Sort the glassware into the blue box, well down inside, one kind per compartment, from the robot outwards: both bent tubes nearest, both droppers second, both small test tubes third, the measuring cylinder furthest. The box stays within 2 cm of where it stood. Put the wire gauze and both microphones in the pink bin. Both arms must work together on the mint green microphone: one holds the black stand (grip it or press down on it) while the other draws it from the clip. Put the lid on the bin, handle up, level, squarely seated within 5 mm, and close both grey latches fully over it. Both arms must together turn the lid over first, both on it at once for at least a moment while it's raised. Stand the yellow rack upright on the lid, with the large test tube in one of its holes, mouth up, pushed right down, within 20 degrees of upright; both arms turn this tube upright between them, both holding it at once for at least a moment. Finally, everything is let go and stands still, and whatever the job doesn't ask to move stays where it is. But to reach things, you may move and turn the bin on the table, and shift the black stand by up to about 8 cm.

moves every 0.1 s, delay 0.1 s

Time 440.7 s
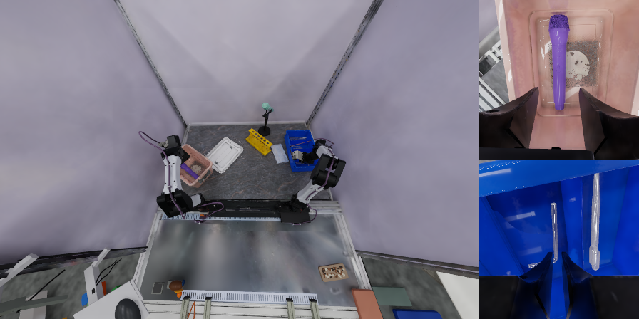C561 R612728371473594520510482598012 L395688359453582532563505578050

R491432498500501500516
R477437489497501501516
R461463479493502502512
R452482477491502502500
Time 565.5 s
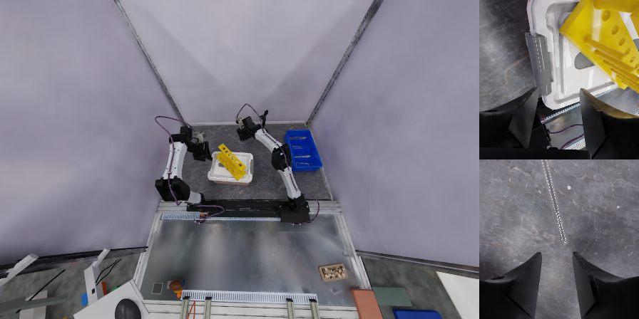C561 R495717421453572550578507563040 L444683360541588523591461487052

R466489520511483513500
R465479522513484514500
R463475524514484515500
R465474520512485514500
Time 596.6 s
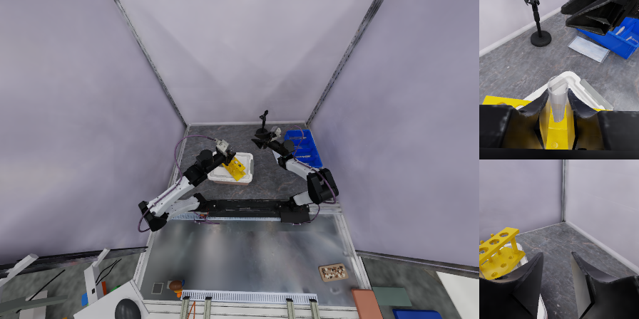C561 R512659381416470545547499588036 L488655354566517574574504433017

L500504501
L500503501
L500503501
L500504501
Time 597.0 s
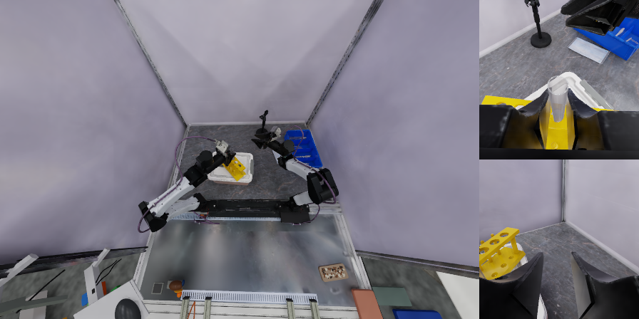C561 R512659381416470545547499588036 L487656353566515574574504433017

L500504501
L500504501
L500504501
L500503501
L500503501
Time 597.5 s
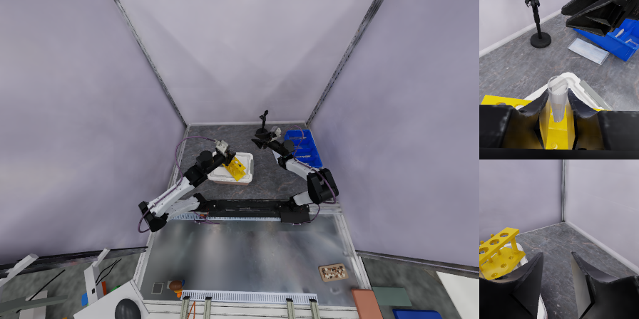C561 R512659381416470545547499588036 L487656354566515574575503433017

L500503501
L500503501
L500503501
L500502500
L499502500
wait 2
L500502500
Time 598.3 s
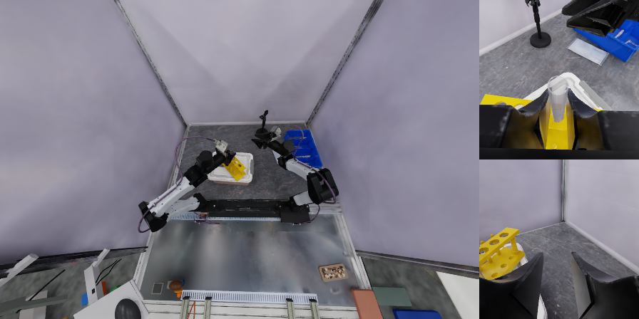C561 R512659381416470545547499588036 L487656354565515574575502434017

L500502500
hold
L500501499499500501535
L500501499499500501535
L500501500500500501531
L500498500
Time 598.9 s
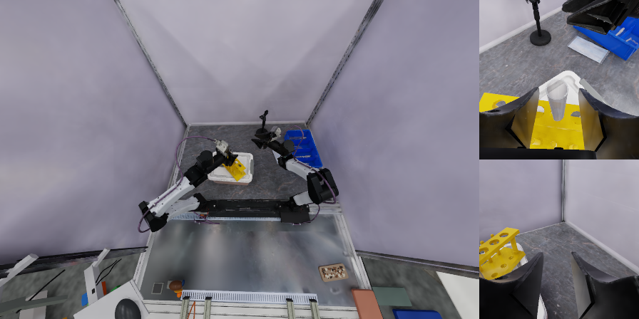C561 R512659381416470545547499588036 L487657354565517574575502434050

L500495500
L500495499
L499495499
L492491492
L485488483
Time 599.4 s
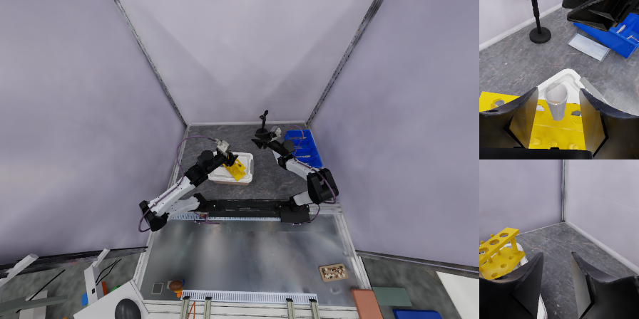C561 R512659381416470545547499588036 L488658354565518574575502434051

L478485476
L476486474
L479491476
L485495484498501502500
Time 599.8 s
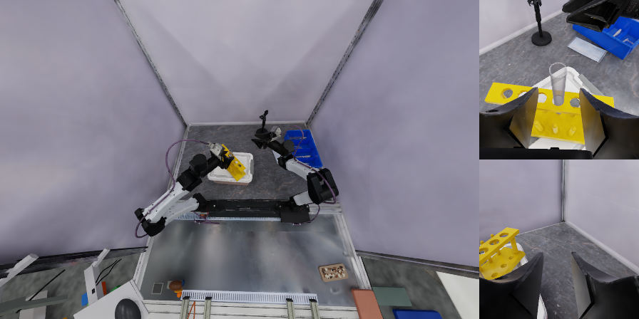C561 R512659381416470545547499588036 L481653347565514574575502434051

L486490484
L485486483
L486482483
L488481486
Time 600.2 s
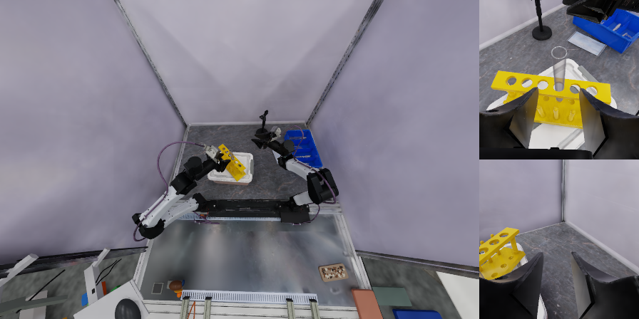C561 R512659381416470545547499588036 L477652343565516574575502434051

L493486491
L497492496
L499496497
L500495498
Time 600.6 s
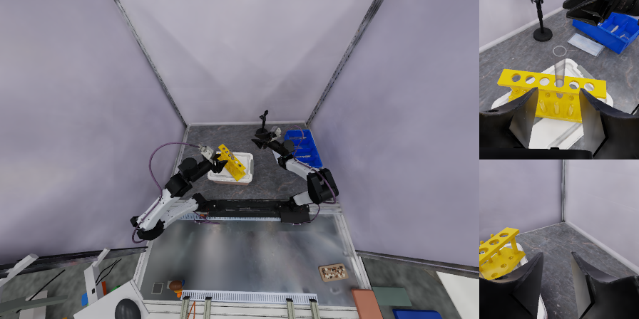C561 R512659381416470545547499588036 L474648340565516574575502434051

L500493498
L500492499
L500493499
L501495500
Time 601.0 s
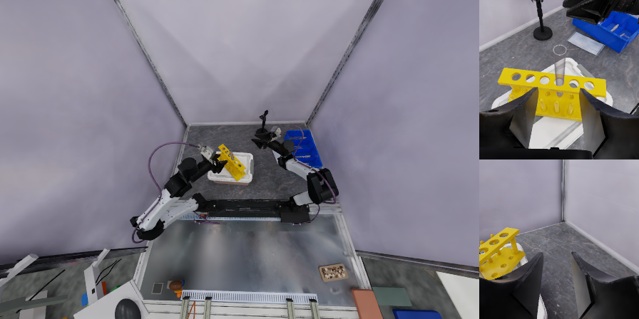C561 R512659381416470545547499588036 L474647340565516574575502434051

hold
hold
hold
hold
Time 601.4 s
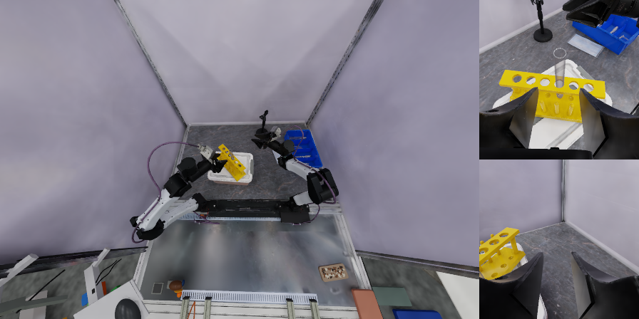C561 R512659381416470545547499588036 L474647340565515574575502434051

hold
hold
hold
hold
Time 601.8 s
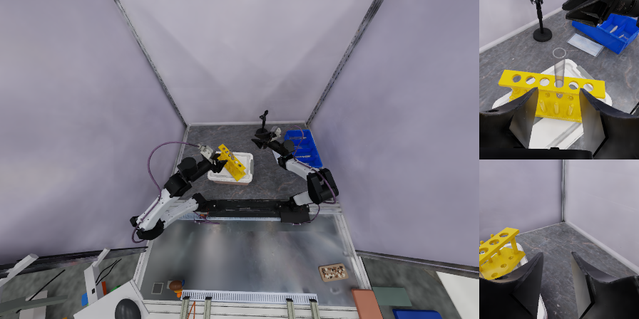C561 R512659381416470545547499588036 L474647340565516574575502434051

hold
hold
hold
hold
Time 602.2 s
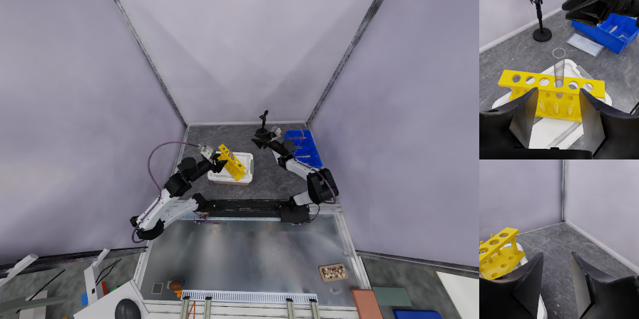C561 R512659381416470545547499588036 L474647340566516574575502433051

hold
hold
hold
hold
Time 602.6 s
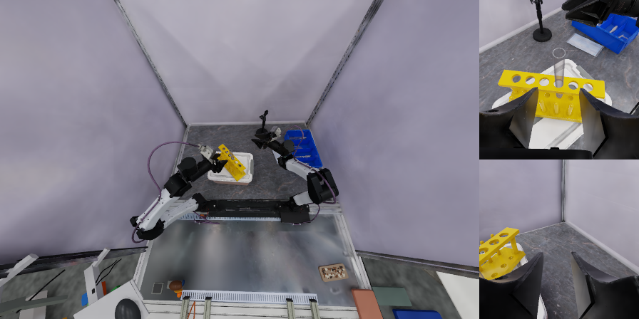C561 R512659381416470545547499588036 L474647340566516574575502433051

done
